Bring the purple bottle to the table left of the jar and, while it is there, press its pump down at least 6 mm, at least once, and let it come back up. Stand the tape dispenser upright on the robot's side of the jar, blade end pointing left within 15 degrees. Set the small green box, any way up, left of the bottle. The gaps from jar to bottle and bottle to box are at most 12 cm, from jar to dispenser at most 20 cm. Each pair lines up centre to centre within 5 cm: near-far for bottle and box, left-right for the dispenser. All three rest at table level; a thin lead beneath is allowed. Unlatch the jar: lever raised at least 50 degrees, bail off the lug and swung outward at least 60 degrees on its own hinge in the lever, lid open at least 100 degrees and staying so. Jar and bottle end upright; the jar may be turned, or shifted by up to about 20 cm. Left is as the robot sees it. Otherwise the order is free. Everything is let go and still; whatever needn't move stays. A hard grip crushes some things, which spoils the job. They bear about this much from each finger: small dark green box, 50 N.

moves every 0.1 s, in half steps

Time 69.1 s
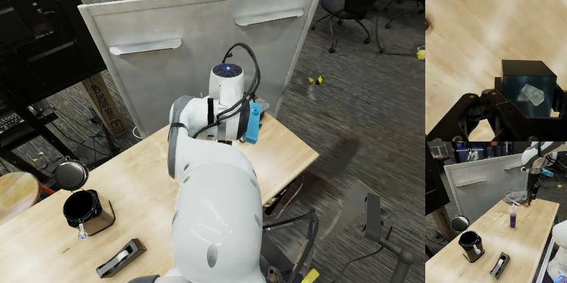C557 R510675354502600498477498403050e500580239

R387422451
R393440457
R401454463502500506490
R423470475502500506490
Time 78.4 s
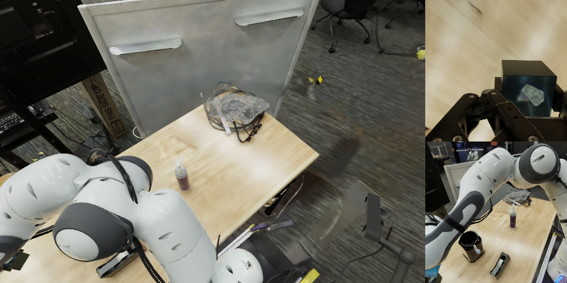C557 R340713273501600495478495403050e453608288

R487584491510502499490
R489576493510502499490
R489564493510502499490
R492554494511502501490
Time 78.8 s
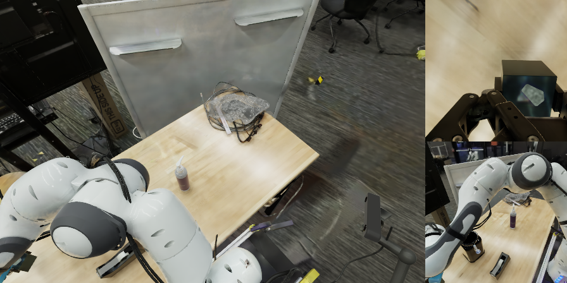C557 R340723273501600495478495403050e450612289

R494544494511502501490
R494538495511502501490
R496534495510502499490
R496532495510502499490
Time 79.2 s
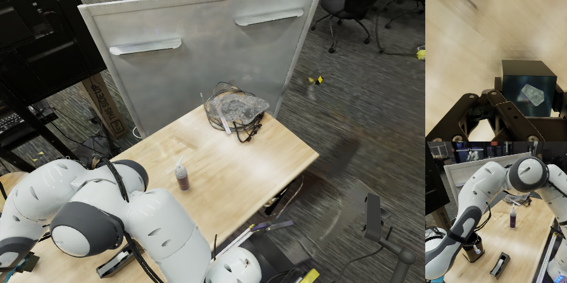C557 R339728273501600494477495403050e448615289

R496532493511502501490
R496532493511500501490
R496530493511500501490
R498524492510500499490
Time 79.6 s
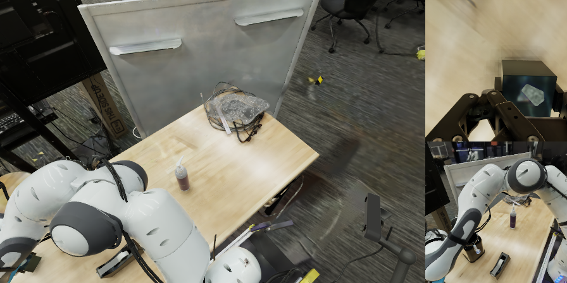C557 R339730273501600494477495403050e448616290

R498518494510502499490
R498514494510502499490
R498512494511502501490
R498512494511500501490
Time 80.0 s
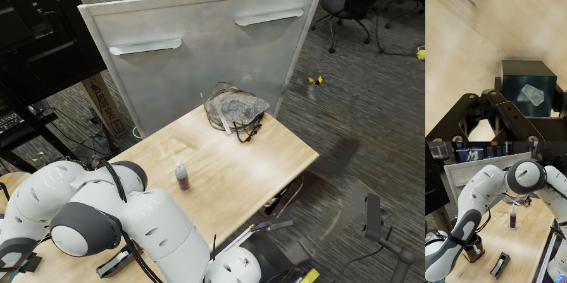C557 R339731273501600495477495403050e447616290

R498510494510500499490
R501506496508500500490
hold
R503498503
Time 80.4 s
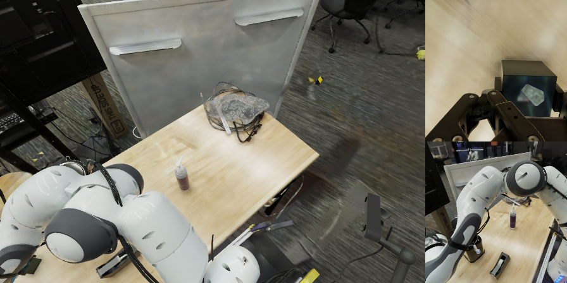C557 R338733272501600499477499403050e446616287

R506498505
R506498505
R506498505
R505498503
R504498501
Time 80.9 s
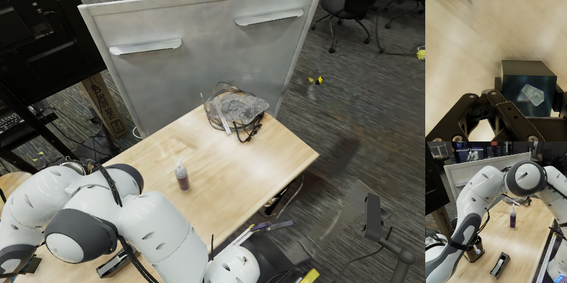C557 R338733273501600499477499403050e446616287

R504498499
R506498498
R504498499
R504498499
hold
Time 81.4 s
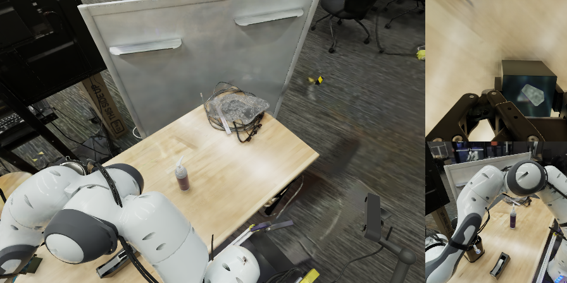C557 R339733273501600500477500403050e446616287

hold
hold
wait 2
R500500500498500501526
R500500500498500501526
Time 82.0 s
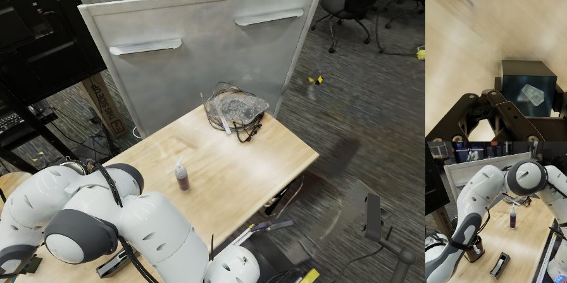C557 R339732273501600500477500403050e446616287

R499500498498500499526
R501500498498500499519
R501500496498500499510
R501500496
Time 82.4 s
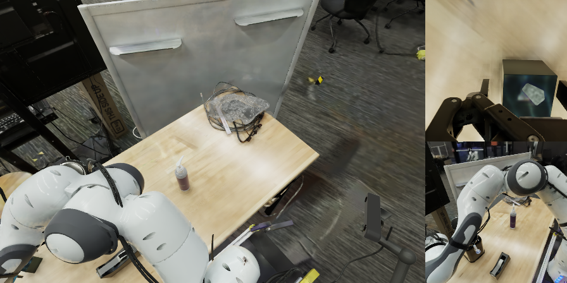C557 R339732273500600500477500403076e446616287

R501500496
R501500496
R501500496
hold
hold
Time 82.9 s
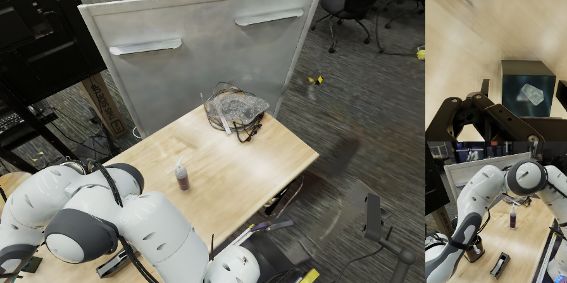C557 R339732273501600499476499403076e446616287

hold
hold
R502462499
R502424501
R521390514502506499500
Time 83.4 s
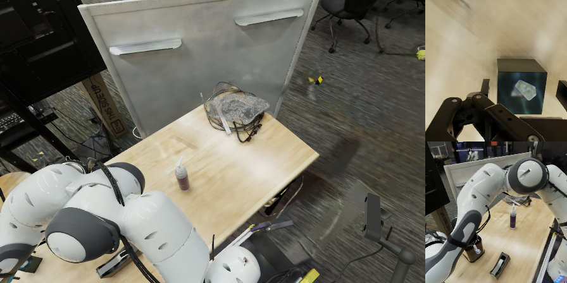C557 R339728272501600497476497403076e448613287

R540370530504514499500
R570370546506524498500
R597378556506530498500
R615388563506534498500
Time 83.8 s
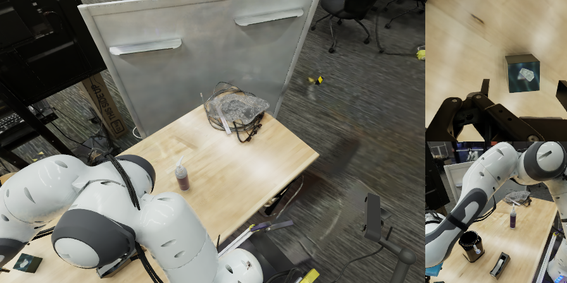C557 R345709277500600495465495406076e458602284

R624394565508538498500
R631400567510538497500
R634404568510536497500
R625422562512530498500
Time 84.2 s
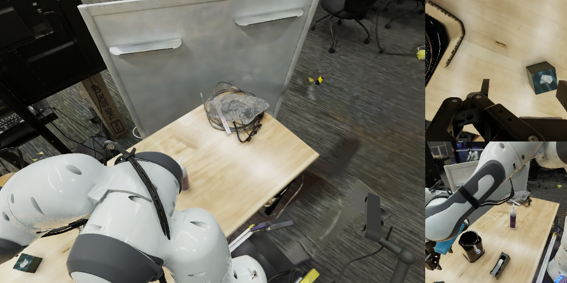C557 R360694285500600493448494415076e473589274

R617436561512526498500
R609448555512522498500
R581464540512516498500
R580468543512522498500
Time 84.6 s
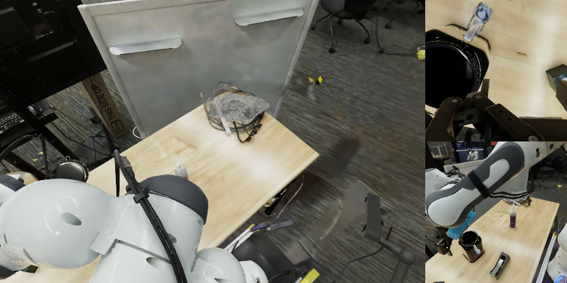C557 R374687292500600495438496421076e482582259

R580468545510530497500
R572472543508530498500
R578472550506532500500
R582474550506534500500
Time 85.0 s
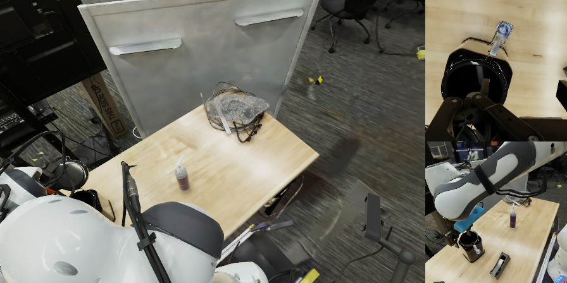C557 R383684297500600496427497432076e486581248

R582476548506534500500
R587478551506534500500
R590482550506534500500
R595484551506534498500
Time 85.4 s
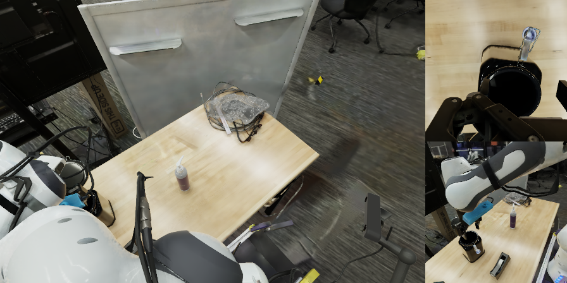C557 R395682304499600496416497445076e489581240

R574486538506526498500
R572486539506526498500
R575486540504528501500
R585486545504532499500
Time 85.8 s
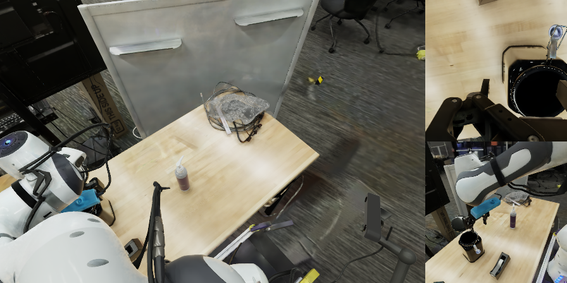C557 R405682310499600497410498456076e491581234

R570488537504528499500
R572488537504528499500
R574488538504532499500
R584488543504536499500
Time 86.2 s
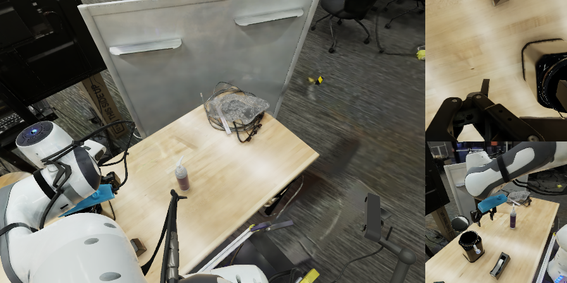C557 R416681316499600497405499468076e492582230

R567488534504530499500
R569488535504530499500
R572488537502532499500
R582488542502536499500
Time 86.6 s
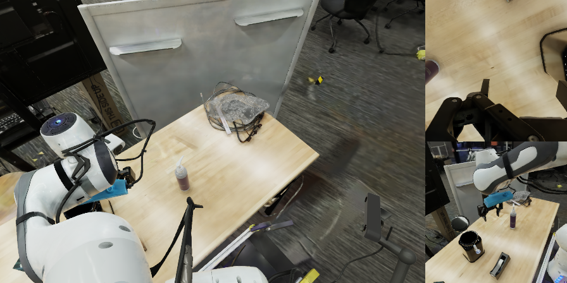C557 R426680322499600498402499481076e493583227

R567488534502530499500
R569488534502530499500
R571488535502532499500
R582488542502536499500
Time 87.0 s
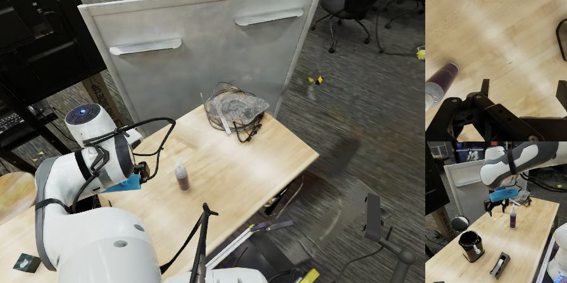C557 R436679327498600498400498494076e492583226

R567490534501530498500
R569490535501532498500
R572490537501532498500
R582490544503536497500
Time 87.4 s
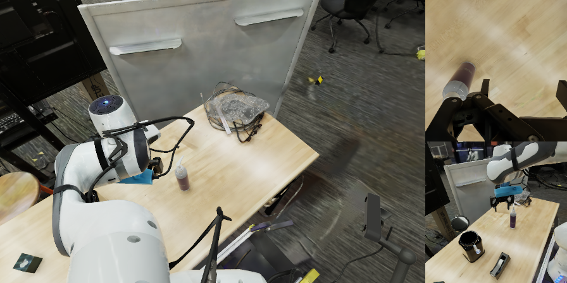C557 R446678333497600498400497508076e491583225

R569490535503530495500
R574490538503530495500
R577490539502530493500
R582490542502532493500
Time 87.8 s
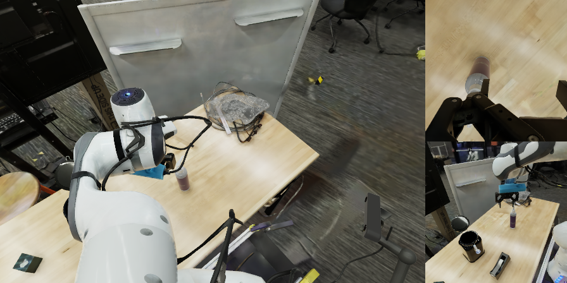C557 R455678338496600499402496522076e490583226

R574490538502528493500
R565492535500526494500
R555492531500522494500
R548494527500520494500
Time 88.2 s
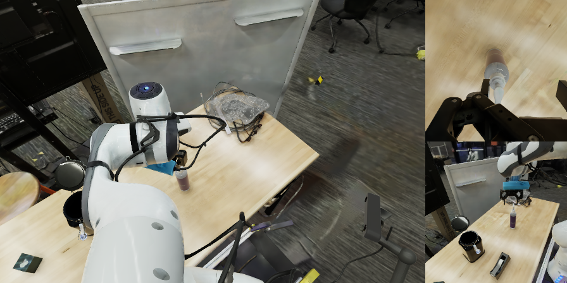C557 R463677342496600499405496531076e490583227

R541494525500516494500
R535494525500514494500
R530494524500512492500
R528494525500512494500
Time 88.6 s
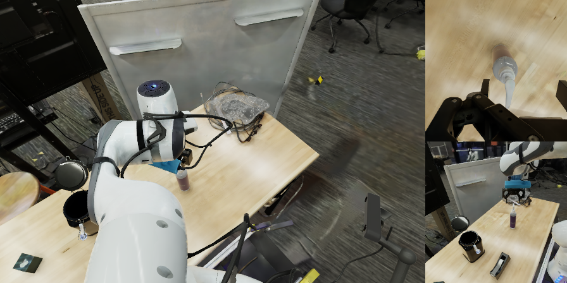C557 R467677343496600500407496537076e489583228

R527494525498512494500
R527494527498512494500
R524496524498510494500
R519496521498508494500
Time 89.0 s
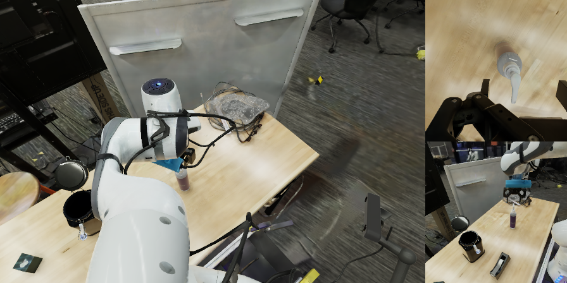C557 R470677345496600500408497540076e489583229

R514496519498506494500
R512494517500506494500
R511494515500506494500
R511494515500504494500
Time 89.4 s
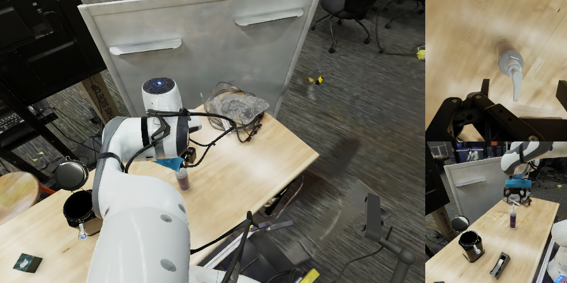C557 R471676346497600500409498541076e489582229

R508496514
R503498511
R502500506
hold
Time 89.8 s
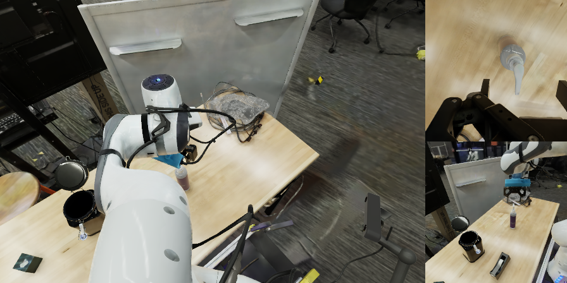C557 R472676348499600500409499542076e489582231

hold
R497500497
R498498494
R498498494
R499498496
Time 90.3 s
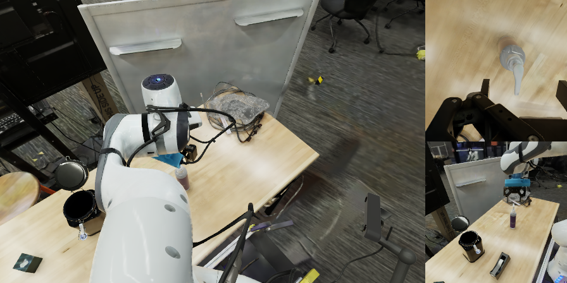C557 R472676347499600499409499542076e490582232

hold
hold
hold
hold
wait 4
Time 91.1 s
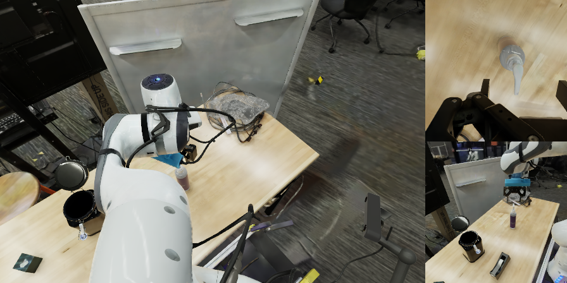C557 R471676347499600500409499542076e490582231

hold
hold
R499534496500500500478
R499558496500500500478
R499574498500500500482
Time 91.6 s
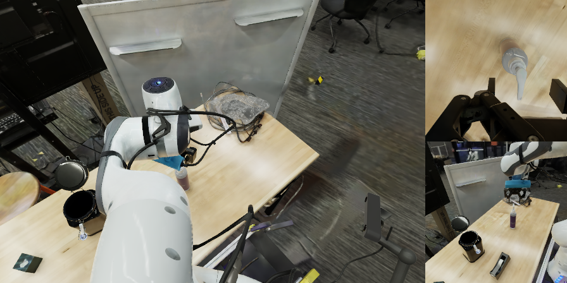C557 R472679346499600499409500542059e490582231

R497564503502498501491
R494560506
R490552509
R490550509
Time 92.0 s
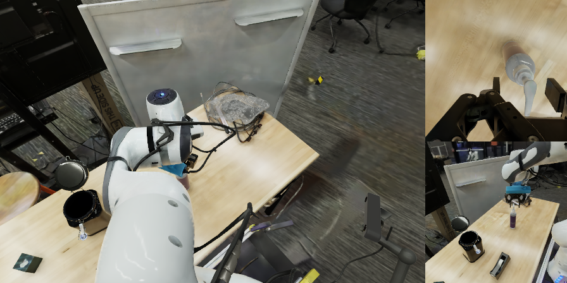C557 R473687345500600499409500542054e490581233

R490546509
R490540509
R490536509
R488532510
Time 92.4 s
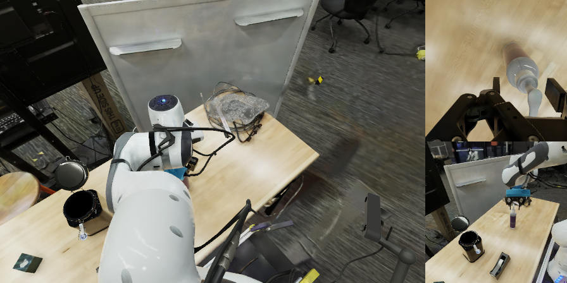C557 R473691345500600499409500541054e490581235

R488530510
R488530510
R490526509
R490522509
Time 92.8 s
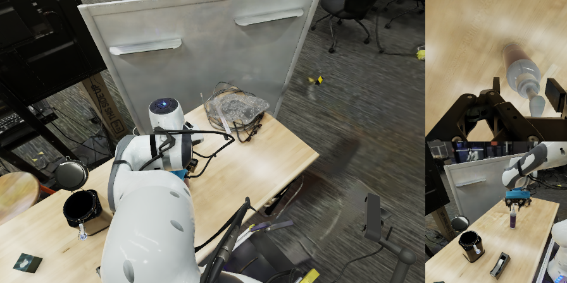C557 R473694345500600499409500541054e490581236

R491516511
R491514511
R491512511
R491512511
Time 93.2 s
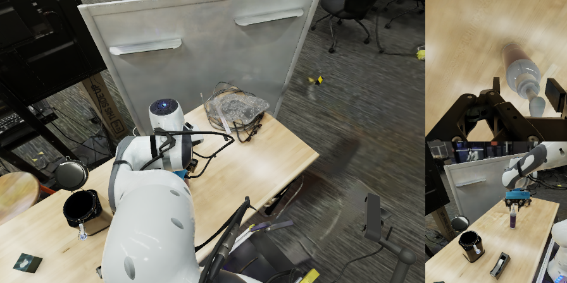C557 R472694345500600499409500541054e490581237

R492510509
R495508506
R497504503
hold
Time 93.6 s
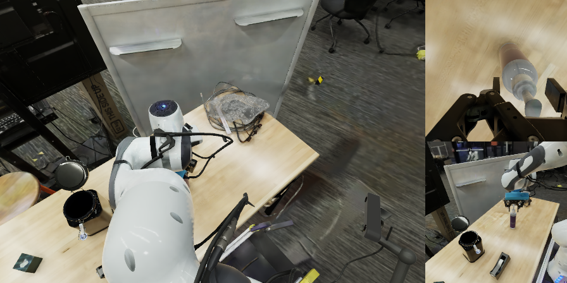C557 R471696346499600500409499541054e490581238

hold
hold
hold
hold
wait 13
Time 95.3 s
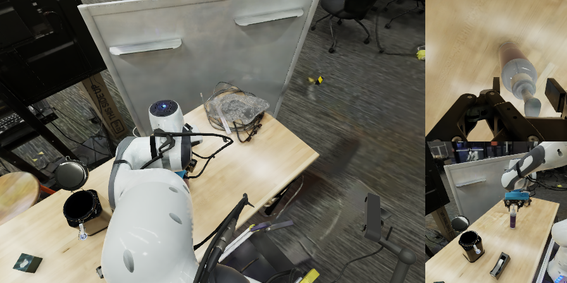C557 R471696346499600500409499541054e490581238

hold
R502500499498498499460
R502500499498498499460
R502500499498498499460
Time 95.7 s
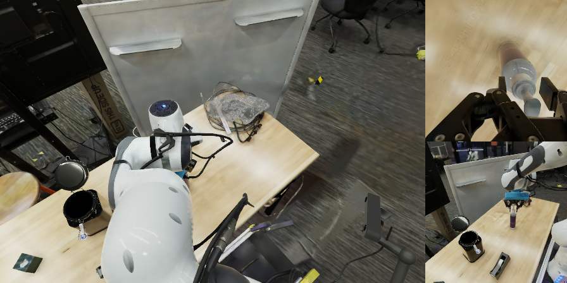C557 R471696346499600500409499541037e490581238

R502500499498498501460
R502500499498498501467
R502500499498500501473
R502500499498500501473
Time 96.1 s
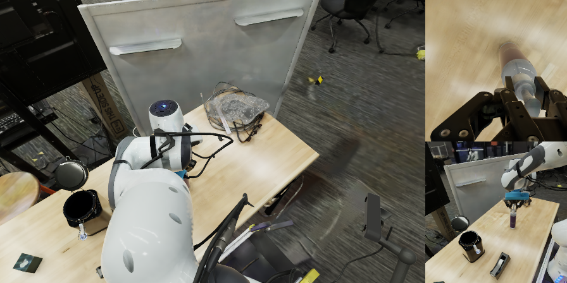C557 R471696346499600500409499541027e490581238

R502500499498500501473
hold
hold
hold
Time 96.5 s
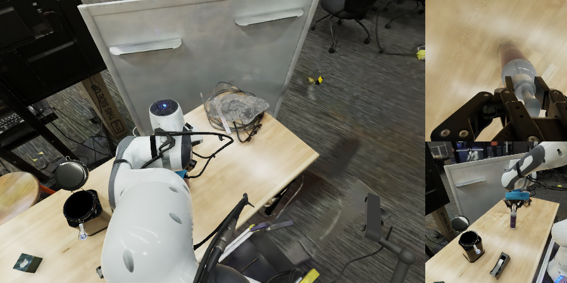C557 R472696346499600499409499541027e490581238

hold
R496460499
R493420498
R470388476
R446370454
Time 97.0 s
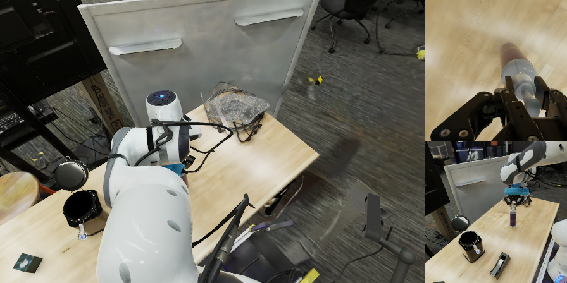C557 R470687345498600496409500540027e490581235

R422370430506500498490
R409374413508502498490
R405382408508506498490
R407386407508508498490
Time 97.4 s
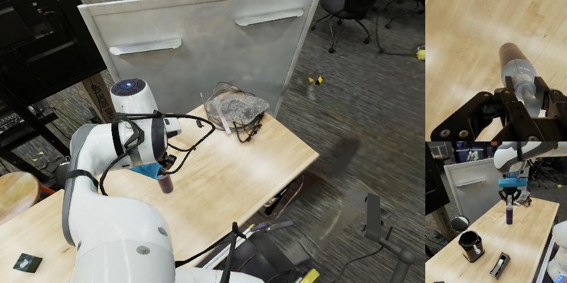C557 R457669333499600496407500538027e489585221

R408390409508508498490
R409392413506508500490
R406396416506508500490
R402398417506508500490
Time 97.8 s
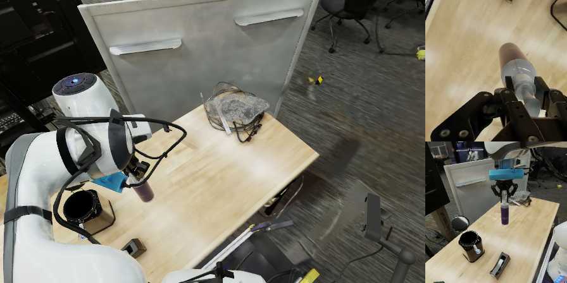C557 R443653320499600498407500537027e490589211

R406416430504508501490
R411432441504508501490
R418446450502510499490
R435462465502510499490
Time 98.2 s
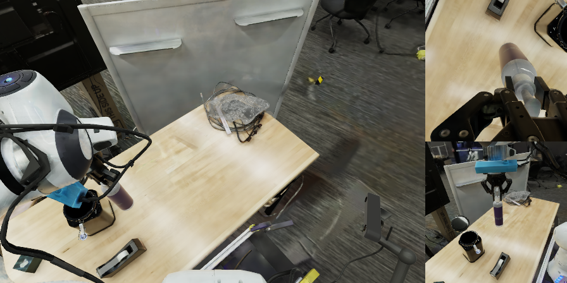C557 R431643310499600499407500537027e490591208

R432470468502510501490
R424474469502508501490
R412476464501508502490
R422480471501508502490
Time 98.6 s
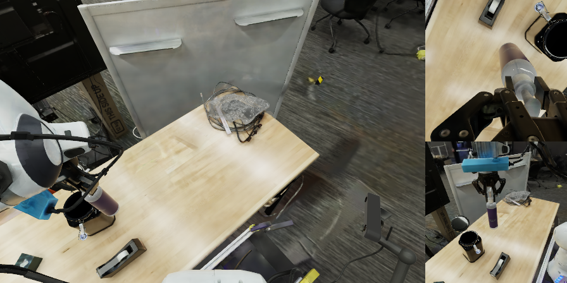C557 R421640305500600500407500537027e489591208

R419486474501508502490
R413492476499508502490
R405496475498508501490
R417496481499510502490
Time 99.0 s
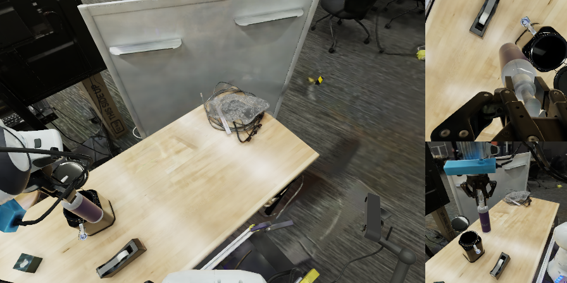C557 R410639300500600499407500537027e487590211

R414502486501510502490
R409508490501510502490
R398512489501508504490
R412512493501508504490
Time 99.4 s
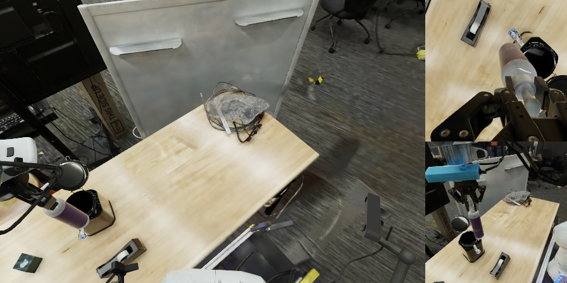C557 R399641296501600499407502537027e484589215

R410514494502508506490
R407518495502510506490
R396524494502510506490
R411520496502508506490
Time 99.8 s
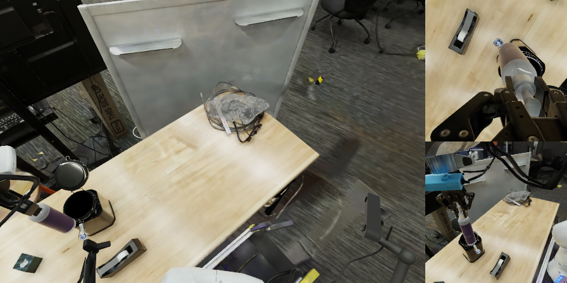C557 R389645294501600499407501538027e480588219

R413526497502508506490
R413532497502508506490
R407540495501508504490
R422534497503508503490
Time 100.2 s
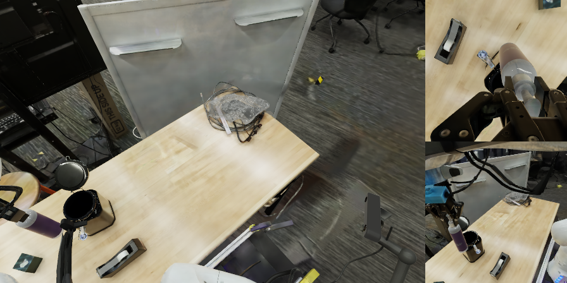C557 R377651292500600498407501538027e475588224

R429540499503508503490
R433546499505508503490
R429560501505508503490
R442550501505508503490
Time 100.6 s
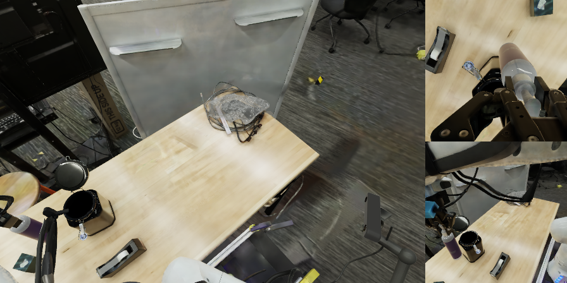C557 R368660291501600497407502538027e470588228

R450558501505508503490
R454564501506508505490
R454578499506508505490
R460570500506508505490
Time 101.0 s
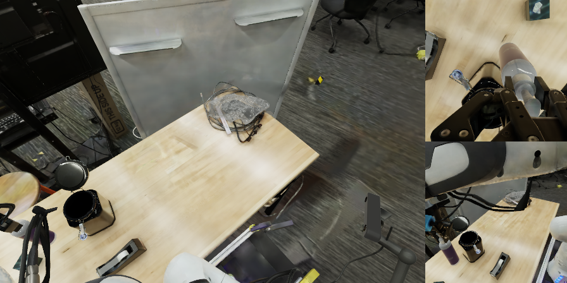C557 R364667290500600497407501537027e466590230

R470582503505510503490
R477590507507508502490
R480594508507508502490
R485586511507506502490
